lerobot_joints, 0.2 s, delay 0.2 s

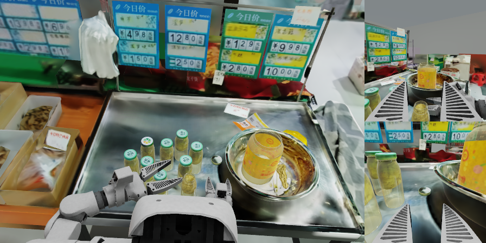R joints -70 5 -11 -97 -4 -8 -14, 574 -141 59, 93 -5 -35, -5 -100 1, 69. L joints 72 26 -2 -111 -23 -1 -51, 455 44 261, 53 -85 -4, -85 -53 1, 75. Camera -142 1 1055, 73 2 -68, 6 -100 3
{"right_j1.pos": -69.9, "right_j2.pos": 5.0, "right_j3.pos": -11.5, "right_j4.pos": -96.9, "right_j5.pos": -3.9, "right_j6.pos": -8.5, "right_j7.pos": -14.2, "right_grip.pos": 58, "left_j1.pos": 72.3, "left_j2.pos": 26.3, "left_j3.pos": -1.8, "left_j4.pos": -111.3, "left_j5.pos": -23.4, "left_j6.pos": -0.9, "left_j7.pos": -50.8, "left_grip.pos": 62}

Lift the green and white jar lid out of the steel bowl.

{"right_j1.pos": -61.8, "right_j2.pos": 5.8, "right_j3.pos": -10.3, "right_j4.pos": -86.2, "right_j5.pos": -2.8, "right_j6.pos": -5.6, "right_j7.pos": -14.2, "right_grip.pos": 58, "left_j1.pos": 68.0, "left_j2.pos": 27.4, "left_j3.pos": -2.2, "left_j4.pos": -106.1, "left_j5.pos": -26.8, "left_j6.pos": -2.7, "left_j7.pos": -57.1, "left_grip.pos": 62}
